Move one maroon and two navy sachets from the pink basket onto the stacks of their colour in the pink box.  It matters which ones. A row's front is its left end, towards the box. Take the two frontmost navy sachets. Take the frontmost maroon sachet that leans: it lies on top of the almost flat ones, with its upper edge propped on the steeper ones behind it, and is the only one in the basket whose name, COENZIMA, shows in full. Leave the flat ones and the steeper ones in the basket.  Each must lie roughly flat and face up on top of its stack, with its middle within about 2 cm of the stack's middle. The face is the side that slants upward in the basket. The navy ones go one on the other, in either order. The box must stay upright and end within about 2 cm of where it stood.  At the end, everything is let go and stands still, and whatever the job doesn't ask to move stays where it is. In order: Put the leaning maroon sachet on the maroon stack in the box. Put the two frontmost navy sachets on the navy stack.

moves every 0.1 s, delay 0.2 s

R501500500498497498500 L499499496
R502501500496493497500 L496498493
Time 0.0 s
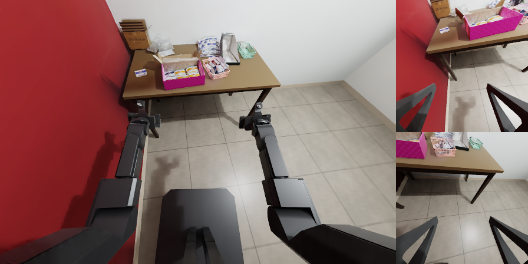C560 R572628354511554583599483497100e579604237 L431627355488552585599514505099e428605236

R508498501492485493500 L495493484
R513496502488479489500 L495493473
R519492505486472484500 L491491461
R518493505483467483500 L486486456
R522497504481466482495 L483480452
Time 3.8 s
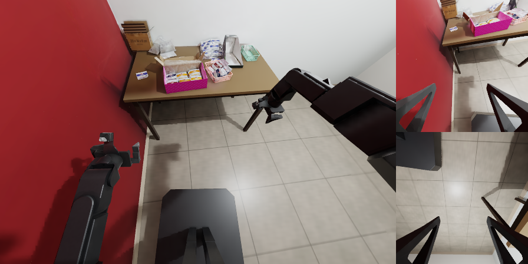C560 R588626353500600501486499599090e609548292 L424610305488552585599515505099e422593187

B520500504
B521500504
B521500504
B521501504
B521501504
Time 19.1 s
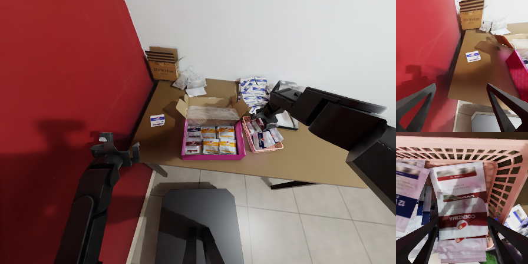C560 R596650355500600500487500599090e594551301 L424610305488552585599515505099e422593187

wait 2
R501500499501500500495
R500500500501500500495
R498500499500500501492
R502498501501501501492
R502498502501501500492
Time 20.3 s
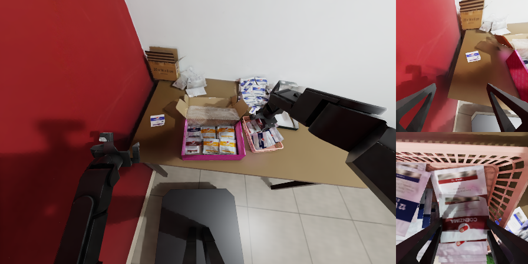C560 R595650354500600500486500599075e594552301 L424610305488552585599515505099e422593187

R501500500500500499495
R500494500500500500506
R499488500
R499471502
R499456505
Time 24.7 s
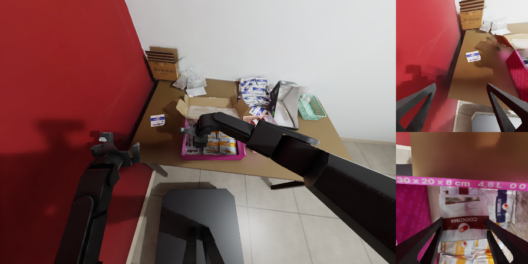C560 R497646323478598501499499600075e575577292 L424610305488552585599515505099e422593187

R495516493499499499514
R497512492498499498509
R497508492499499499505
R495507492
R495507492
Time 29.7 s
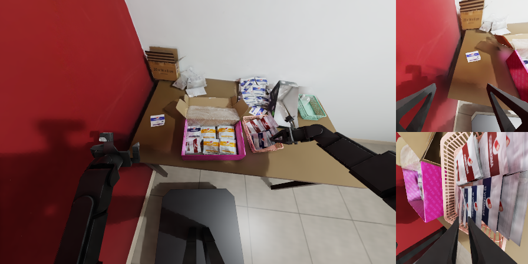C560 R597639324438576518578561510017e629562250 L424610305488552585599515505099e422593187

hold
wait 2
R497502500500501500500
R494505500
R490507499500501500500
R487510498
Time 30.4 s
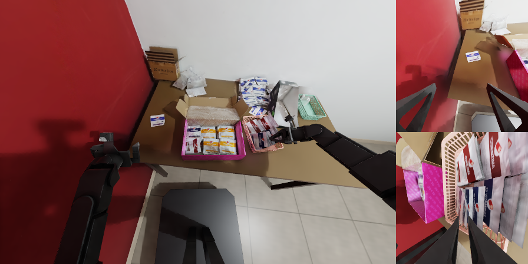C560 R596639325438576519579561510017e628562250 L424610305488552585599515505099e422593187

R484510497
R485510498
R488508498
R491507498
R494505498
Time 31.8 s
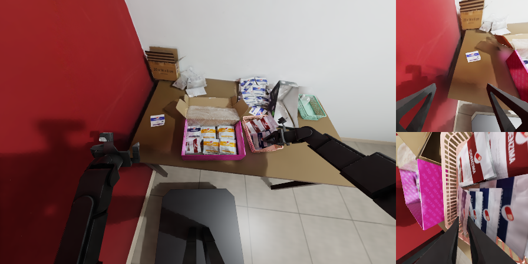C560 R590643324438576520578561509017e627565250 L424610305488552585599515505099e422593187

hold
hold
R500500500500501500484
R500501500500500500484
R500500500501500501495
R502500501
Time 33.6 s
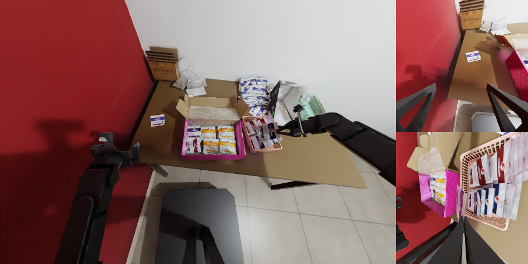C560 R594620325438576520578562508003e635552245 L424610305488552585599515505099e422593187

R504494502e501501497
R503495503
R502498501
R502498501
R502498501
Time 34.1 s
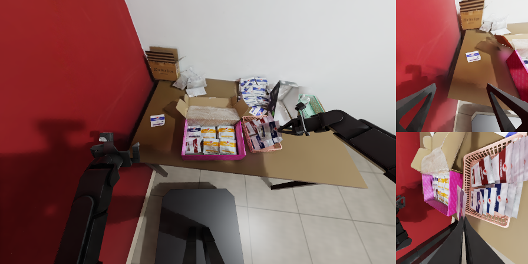C560 R594617325438576520578562508003e636551244 L424610305488552585599515505099e422593187

R501498501
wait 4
R493500500
R486500501500500501499
R465500503501499503499
R449501504501499504499
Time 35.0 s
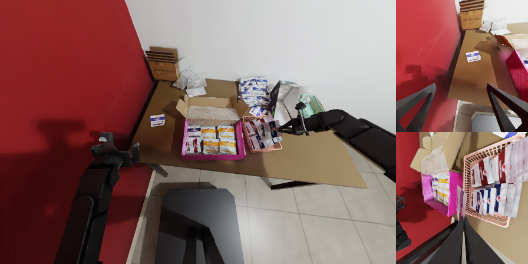C560 R593616325438576520579561508003e635552244 L424610305488552585599515505099e422593187

R427500505501497507499
R418500504500496507499
R417497507501496507499
R417494508502497507499e469540520
R419496507502497507499e465541521
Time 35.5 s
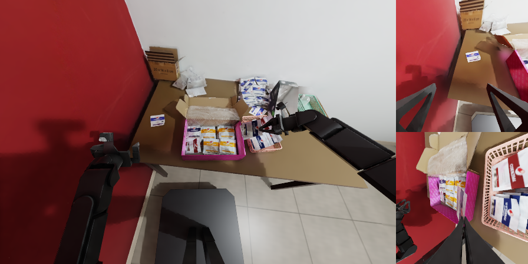C560 R564617327434572521575566506003e628563249 L424610305488552585599515505099e422593187

R417495507502497509499
R422494509501498507499
R423495508501498506499
R423502506501498506499
R426510504500497506499
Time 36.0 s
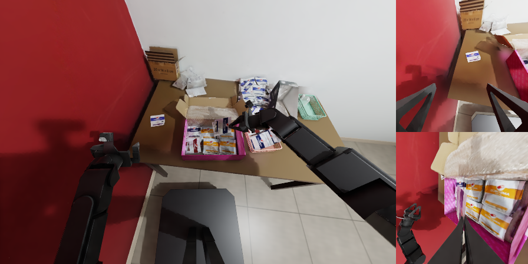C560 R533617331428566521569572507003e613578258 L424610305488552585599515505099e422593187

R448529505499498503499e457525512
R470546506e465520505
R486554505497501500499
R494556503496501499499
R493543503496501498499
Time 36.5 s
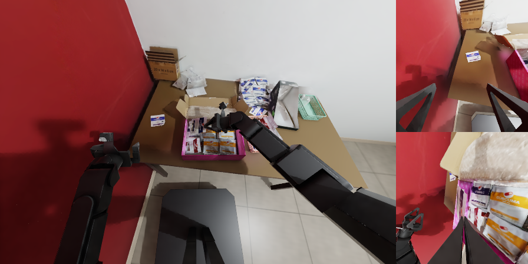C560 R506625334423560522563577512002e594589265 L424610305488552585599515505099e422593187

R490530505496501498499
R488517505
R489512507
R493506506
R495504504
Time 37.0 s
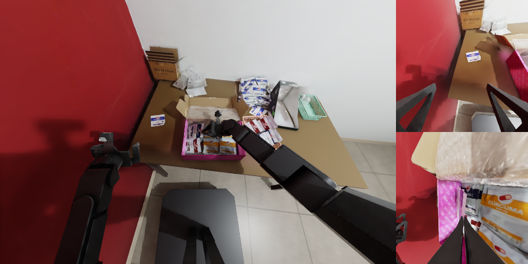C560 R504640336424562521564576508002e587592266 L424610305488552585599515505099e422593187

R495502501
R495501501
R494500501
R494500501
R496500501
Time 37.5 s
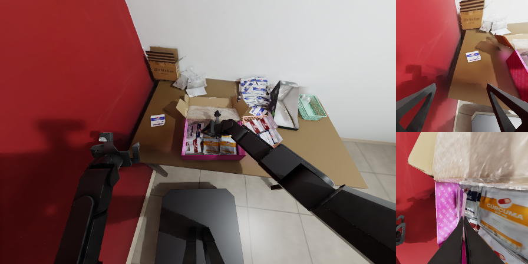C560 R503641337424562521565576507002e586592268 L424610305488552585599515505099e422593187

hold
hold
hold
hold
hold
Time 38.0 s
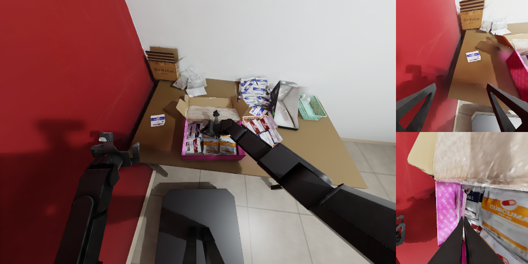C560 R502641337424562520565576508002e585592268 L424610305488552585599515505099e422593187

R500500500500500500524
R500500500500500500524
R500500500500500500518
hold
hold
hold
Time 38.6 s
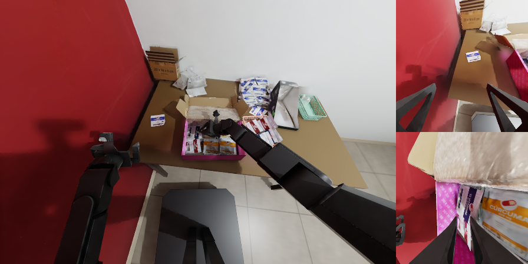C560 R502641337424562520565576508025e587591268 L424610305488552585599515505099e422593187

hold
R504496499
R510492498
R521481495
R534474494
R547461494
R551453491
R547451492
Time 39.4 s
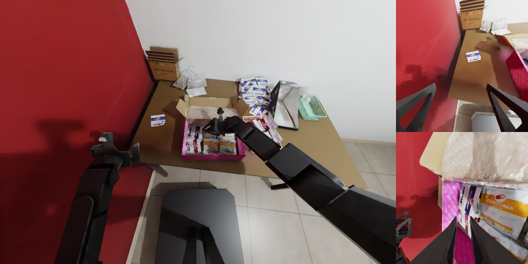C560 R512632335425563519565576508025e594588266 L424610305488552585599515505099e422593187

R542455494
R527469494e521491485
R518480494e513496487
R509493495
R506498497
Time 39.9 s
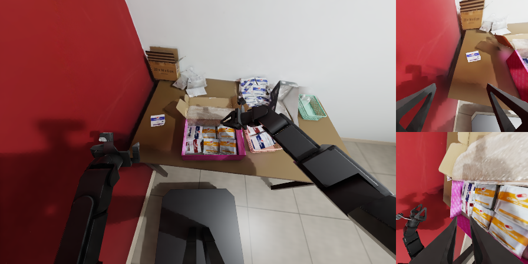C560 R528615333424562520565576509025e608581260 L424610305488552585599515505099e422593187

R507500499
R507500499
R507500499
R507500499
R505501499
R502501498
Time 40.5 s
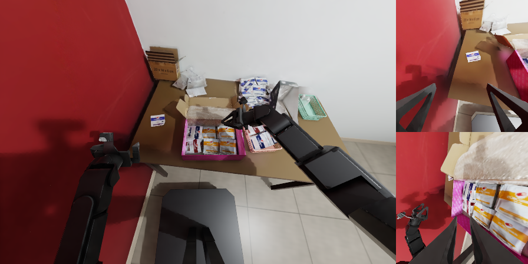C560 R529613333424562521564576509025e609581259 L424610305488552585599515505099e422593187

hold
hold
hold
hold
hold
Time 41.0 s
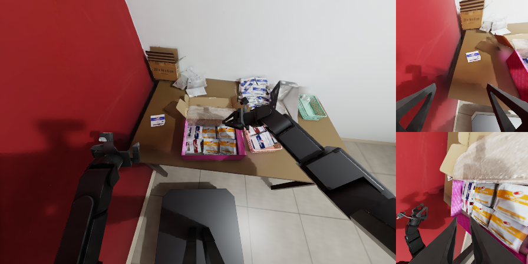C560 R529614332424562521565576509025e609581258 L424610305488552585599515505099e422593187

hold
hold
hold
hold
hold
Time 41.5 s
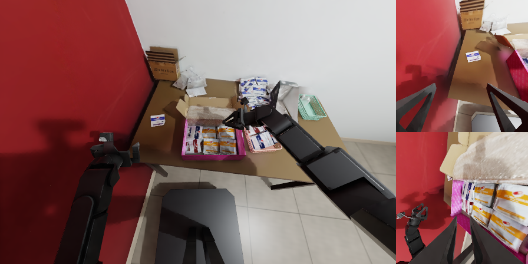C560 R529614332424562521565576509025e610581258 L424610305488552585599515505099e422593187

hold
hold
hold
hold
hold
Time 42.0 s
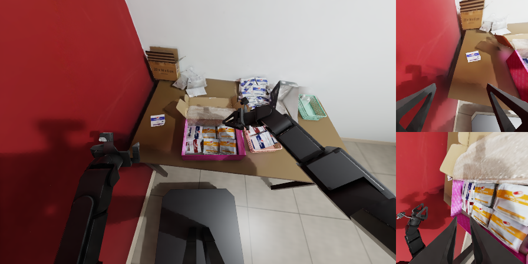C560 R529614332424562521564576509025e610581258 L424610305488552585599515505099e422593187

done
